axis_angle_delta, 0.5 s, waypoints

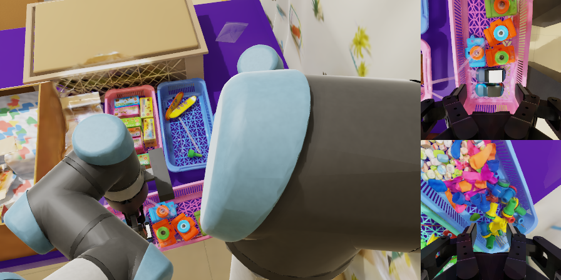R 496 -241 78, 19 -38 -90, 84 -41 35, 43. L 286 117 97, 0 0 -100, -98 -18 0, 69. Camera -2 -3 806, 54 -5 -84, -10 -99 0

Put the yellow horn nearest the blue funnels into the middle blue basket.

right position: -0.1 -0.1 -0.2; rotation: 0.57 0.78 0.26 0.4; gripper: 4.1
left position: 0.0 0.0 0.1; rotation: 0.07 0.10 -0.99 0.5
